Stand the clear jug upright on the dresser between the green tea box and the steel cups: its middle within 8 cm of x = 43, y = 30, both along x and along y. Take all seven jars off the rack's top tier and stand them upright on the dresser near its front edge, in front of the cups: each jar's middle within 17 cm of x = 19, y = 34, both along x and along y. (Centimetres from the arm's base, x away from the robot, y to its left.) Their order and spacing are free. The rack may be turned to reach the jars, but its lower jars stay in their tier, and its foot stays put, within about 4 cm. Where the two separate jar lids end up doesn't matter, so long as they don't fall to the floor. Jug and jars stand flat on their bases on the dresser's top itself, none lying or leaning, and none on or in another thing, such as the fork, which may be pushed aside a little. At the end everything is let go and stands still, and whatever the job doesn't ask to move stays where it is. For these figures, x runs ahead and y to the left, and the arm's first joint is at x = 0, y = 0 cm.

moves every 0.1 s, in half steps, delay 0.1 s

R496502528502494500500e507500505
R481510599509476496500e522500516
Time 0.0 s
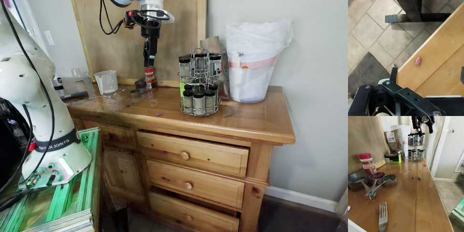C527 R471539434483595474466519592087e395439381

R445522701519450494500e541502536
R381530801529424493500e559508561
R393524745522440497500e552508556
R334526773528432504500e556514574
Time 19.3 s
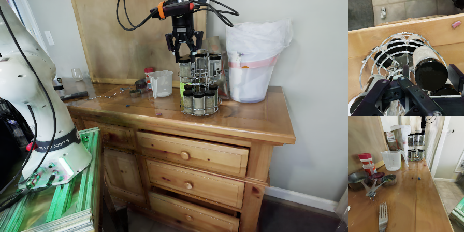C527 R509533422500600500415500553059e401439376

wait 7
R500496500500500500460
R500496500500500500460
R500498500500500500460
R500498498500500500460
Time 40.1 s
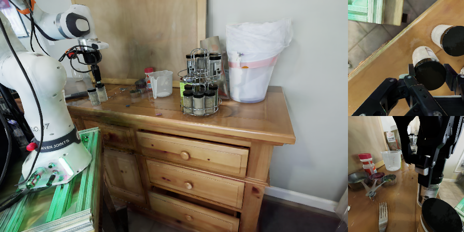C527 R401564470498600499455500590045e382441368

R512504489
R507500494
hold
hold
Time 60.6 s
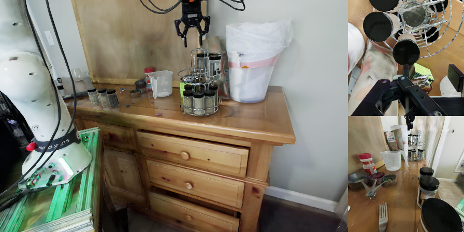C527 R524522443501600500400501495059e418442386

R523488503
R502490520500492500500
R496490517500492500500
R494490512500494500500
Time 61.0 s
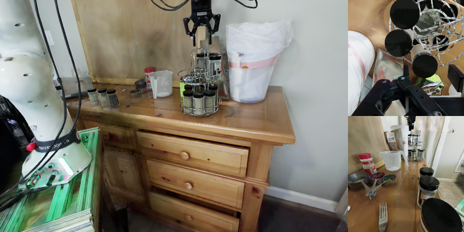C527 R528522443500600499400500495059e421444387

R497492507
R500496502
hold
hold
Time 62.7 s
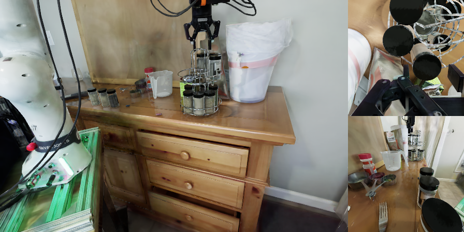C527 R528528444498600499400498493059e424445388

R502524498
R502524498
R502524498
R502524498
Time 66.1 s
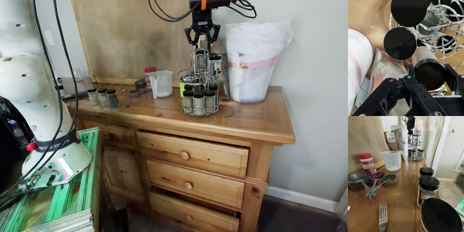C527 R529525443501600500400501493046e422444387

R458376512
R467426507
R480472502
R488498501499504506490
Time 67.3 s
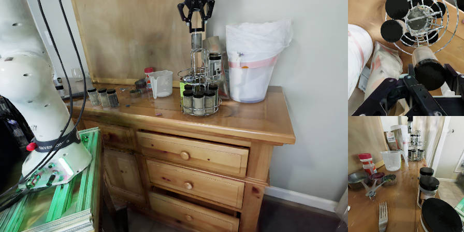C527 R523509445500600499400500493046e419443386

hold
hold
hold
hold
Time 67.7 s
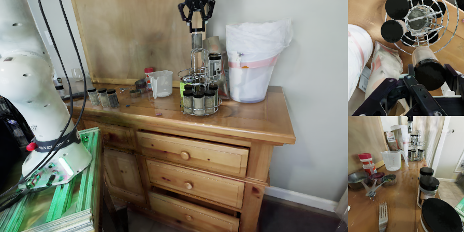C527 R523509445500600500400500493046e419443386

R487504513e492498500
R451516546502496502490e477494497
R395534589504492501490e452488495
R330558627504488501490e423482487
R267578641504486499490e392478475
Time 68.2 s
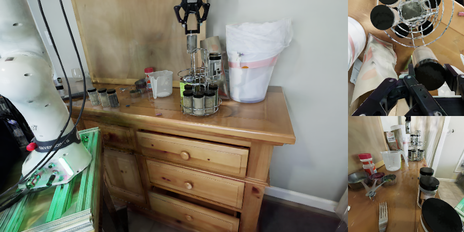C527 R516512453497600501401497490046e417442387

R313560591503490497490e403480471
R289570566503492495490e389482455
R270586542503494493490e380486441
R239608526500494492490e371490429
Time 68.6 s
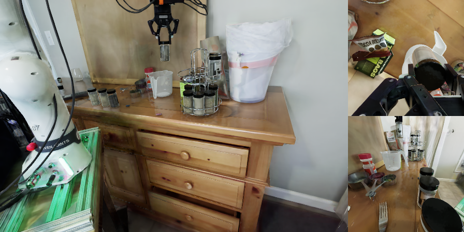C527 R481523475494600502402494482046e405440385

R304586503500496490490e396494437
R319586477499496488490e398498429
R345584457501500487490e405504425
R361582449502500489490e414506427
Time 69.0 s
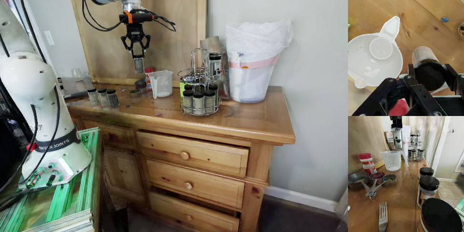C527 R449536479495600499402495478046e393440380

R397566451502502489490e430508436
R444540459504502489490e449506448
R481518469506502490490
R500508480506502492490
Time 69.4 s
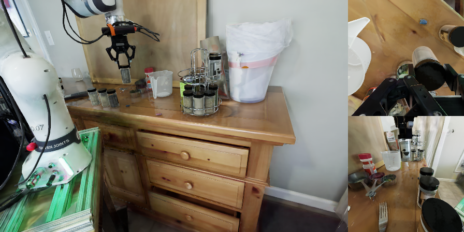C527 R435544475498600498403497478046e387440375

R503504485505502495490
R501504487505502495490
R501506487505502495490
R501504487
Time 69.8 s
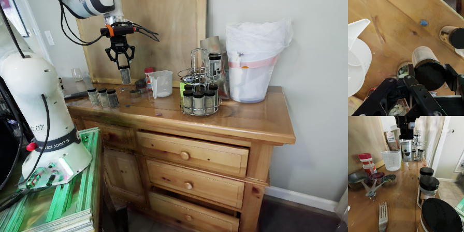C527 R436544474499600499402499478046e385440373

R500502490
R499500494
hold
hold
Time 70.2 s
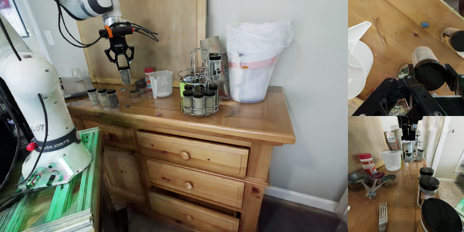C527 R436545473501600500402501479046e384440371

hold
hold
hold
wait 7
R501528504
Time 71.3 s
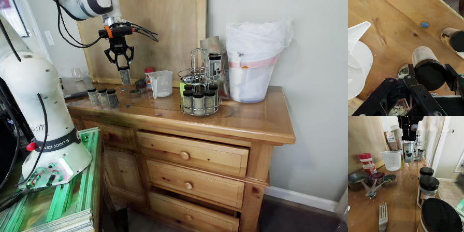C527 R436545473500600500402500479046e384440372

R500556502
R500584500
R497578497
R497584495
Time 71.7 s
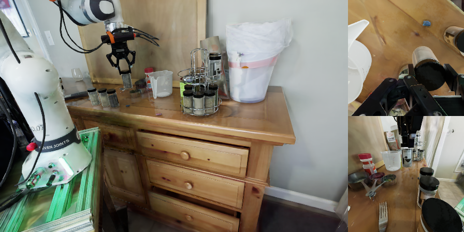C527 R436554474499600501402499479046e387440375

R499584494
R501592494
R501576494
R503552493
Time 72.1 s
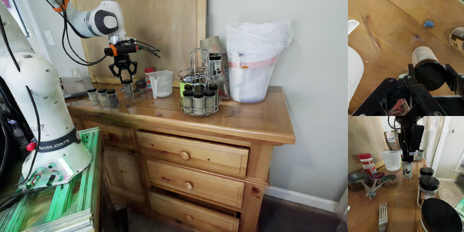C527 R435566474499600501402499479046e392440380

R505528493
R506510492499500496514
R506502492499500496513
R506500490499498494513
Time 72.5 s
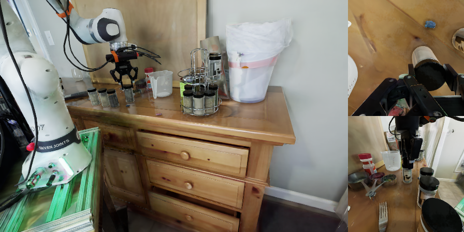C527 R435569474498600501402498479049e395440383

R506500490499498494507
R506450490
R506400490
R504404489
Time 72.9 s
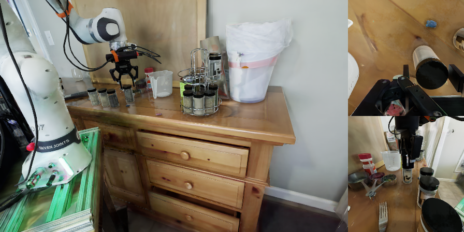C527 R436566474499600501402499479059e393440381

R502424489
R497460486
R495484487
R493496487497500505500
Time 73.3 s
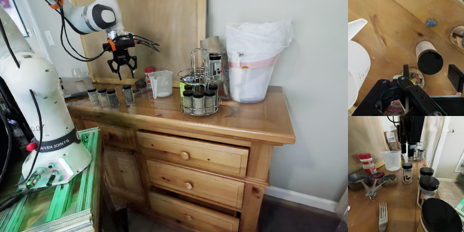C527 R437557474503600502402503479059e388440376

R493498489497500505500
R496496491
R497494495
R500494498
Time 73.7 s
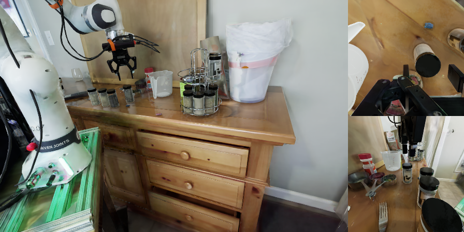C527 R436557473501600500402501480059e388440376

R500494500
R500496500
hold
hold
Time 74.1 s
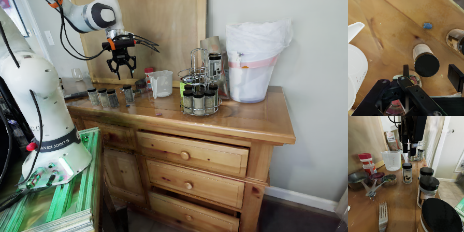C527 R436557473501600500402501479059e388440376

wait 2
R509496504500502502500e508500506
R534482513501508504500e518498514
R573462525503518505500e534498525
R620442532504530507500e554498539
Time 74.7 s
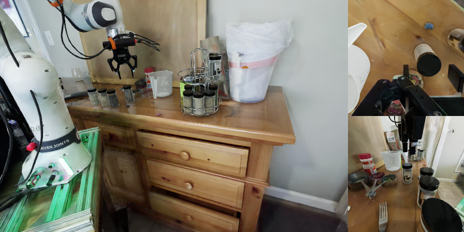C527 R439554473500600501402500482059e389440376

R670428534504540507500e578498554
R716422521502550508500e603502565
R758420497499560506500e622506569
R696452495495546505500e601508557
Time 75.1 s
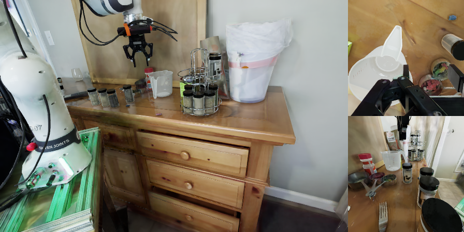C527 R462542474498600506400497501059e395440379

R709456471493550504500e608514553
R725454441492556502500e615520548
R757444401489564498500e622526540
R695462421489548498500e598522533
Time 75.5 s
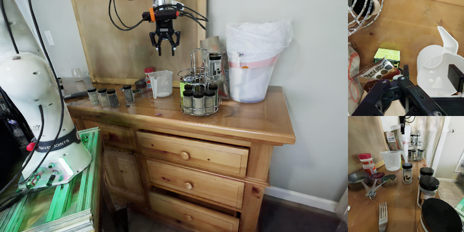C527 R500530463497600508405495531059e409441384

R688468404487548499500e599526529
R675472393485548497500e597530523
R672470379485550497500e596532517
R651476386487544497500e587532513
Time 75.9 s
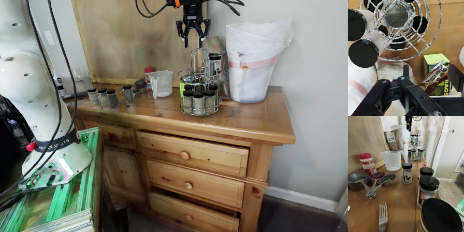C527 R526522444499600505415496552059e420443386

R609488420487534499500e571528513
R565502463489522498500e550522513
R536510496489514498500
R521512510489508498500
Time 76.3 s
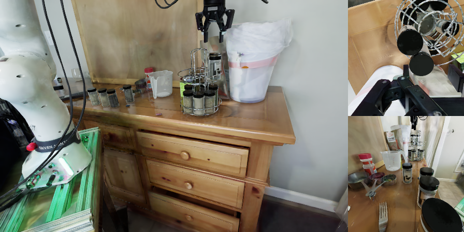C527 R537519433499600504421497561059e427445386

R517512511491506498500
R514512509491506498500
R514512509491506498500
R512512510494504499500
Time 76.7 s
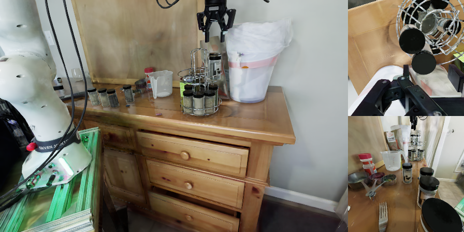C527 R539520433500600502422498563059e428446386

R508510508
R505506503
hold
R500496498
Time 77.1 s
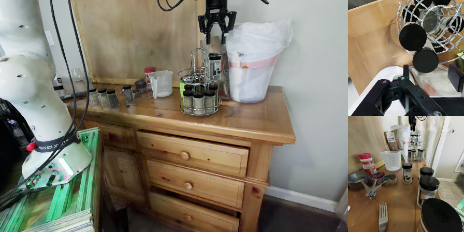C527 R540521434500600500423500564059e430447387

R497496497
R497498497
R497500497
R497500497
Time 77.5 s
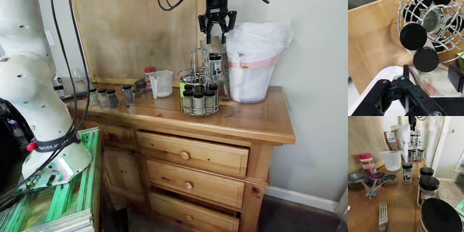C527 R540521434500600500423500564059e430447387

R497500497
R497500497
R497500497
R497500497
R497520497
R497534497
R497546497
R500546498
R504542499
R504534501
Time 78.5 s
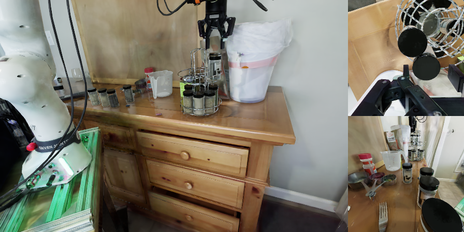C527 R539527433498600499423499564059e430447387

R507528503
R507526503
R509526502
R509526502
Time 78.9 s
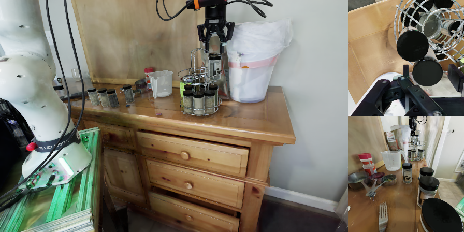C527 R538530433498600499423499564059e430447387

R509526502
R509520502
R509516504
R511512504
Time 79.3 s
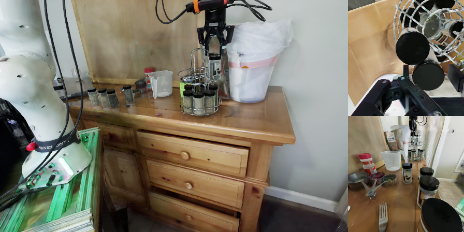C527 R538532433498600499423499564059e430447387

R511510504
R511508504
R511508504
R509508502
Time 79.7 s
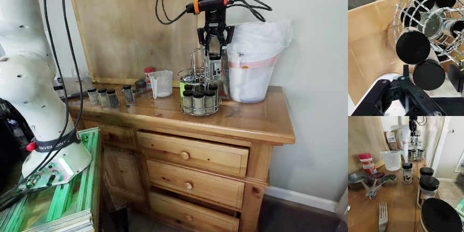C527 R539532433499600500423499564059e430447387

R506506501
R502504502
hold
hold
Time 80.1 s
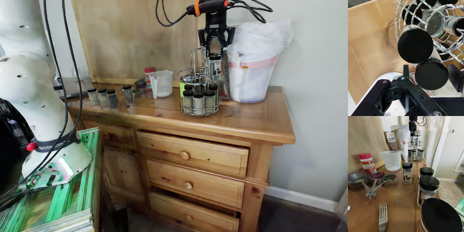C527 R540533433500600500423500564059e430447387

hold
hold
R500498500500500500460
R500498500500500500460
R500498500500500500460
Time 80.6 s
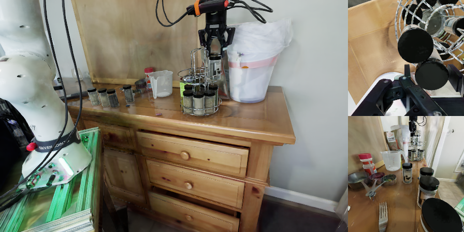C527 R540533433500600500423500564051e430447387

R500498500500500500460
R500498500500500500460
R500498500500500500460
hold
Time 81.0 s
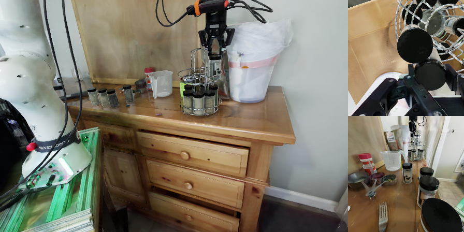C527 R540533433500600500423500564046e430447387

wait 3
R500448500
R500400500
R498354500
R496328499
R478324503
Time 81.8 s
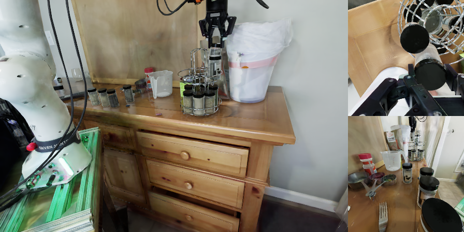C527 R540517433501600501423500564046e429446387

R461332509
R465388510
R476440512
R488482511
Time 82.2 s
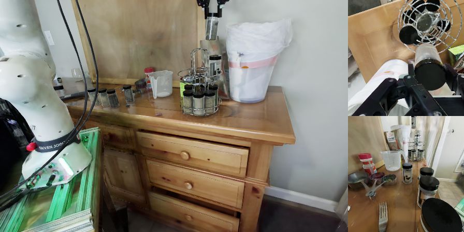C527 R536496433502600501423501564046e427445386

R495502507
R496506509
R498502509
R500498508
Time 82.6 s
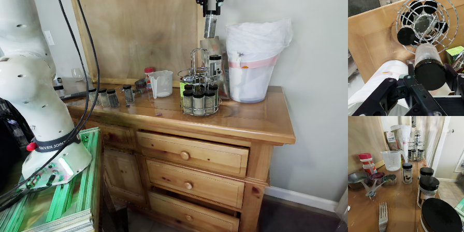C527 R535497433500600500423500564046e427445387

R501496506
R500494502
hold
hold
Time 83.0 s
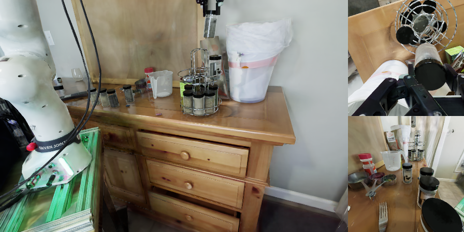C527 R536496434500600500423500564046e428446387

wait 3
R493504506e494498499
R478510519e483494498
R454520541502496502490e468488495
R424532562504494501490e447480491
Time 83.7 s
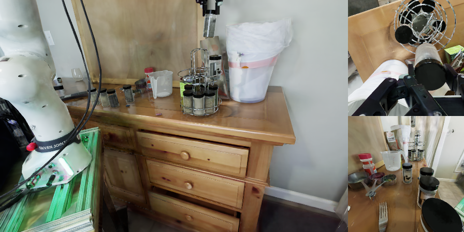C527 R534497437499600500423499564046e426446387

R392546578506492501490e423472485
R361556585508492500490e398466474
R332568581508492498490e379464464
R309580570506492499490e364464451
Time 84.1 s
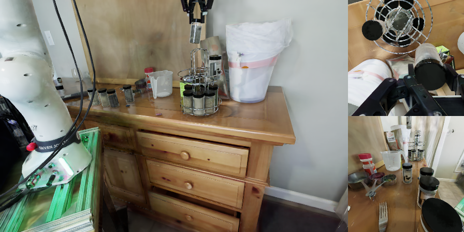C527 R521503450496600502421496561046e421444388

R291594553505494497490e353470441
R282608533503496497490e347476432
R280620508503498495490e346486424
R287628482501500494490e348494417
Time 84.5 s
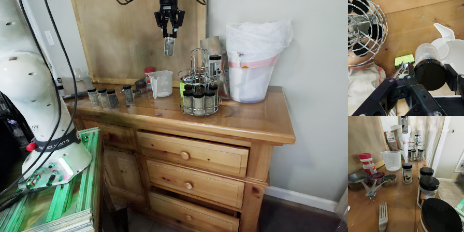C527 R488517464493600503418493557046e404440382

R302632458500500492490e353504412
R320630440500502490490e363512410
R346624426499504488490e373518410
R373614420501506487490e387524415
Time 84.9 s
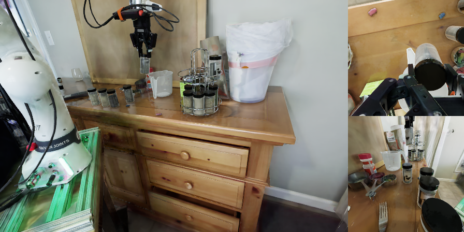C527 R459536462494600500417495556046e389440374

R400598420501506487490e400526422
R428578428503506487490e417524433
R455554445504504489490e437522447
R475532463504504491490e454516461
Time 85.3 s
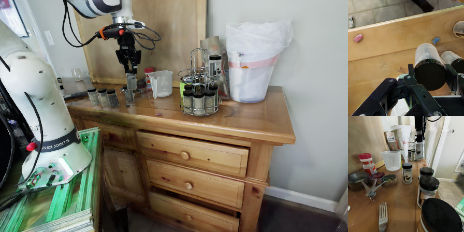C527 R446548453497600498418499558046e379442367

R488518476505502493490
R496512484505502493490
R497510488505502495490
R497512488503502495490
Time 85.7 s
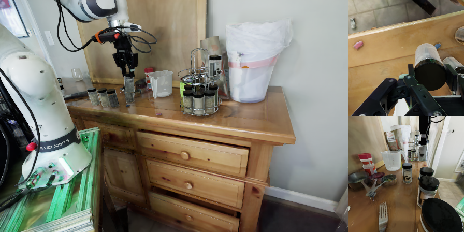C527 R445549452498600498419499558046e376443364

R497512488
R497510488
R498506492
R499502496
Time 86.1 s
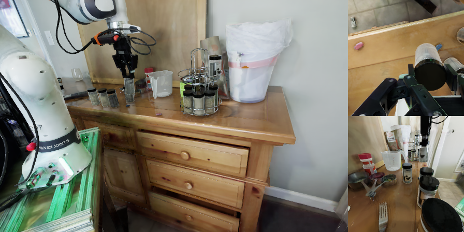C527 R445550451500600499419500559046e375443363

R500498498
hold
hold
hold
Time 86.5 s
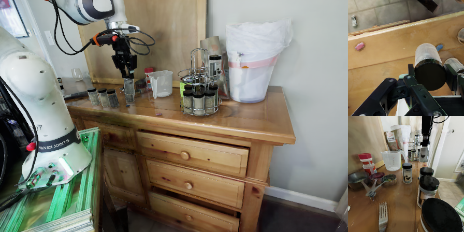C527 R445550450501600500419501559046e374444363

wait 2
R500532502
R500562502
R500572502
R500586502
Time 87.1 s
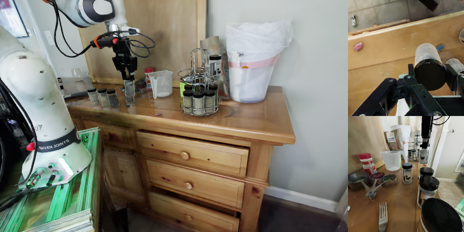C527 R445554450501600500419501559046e375443364

R500592502
R501582504
R502560502
R503538503
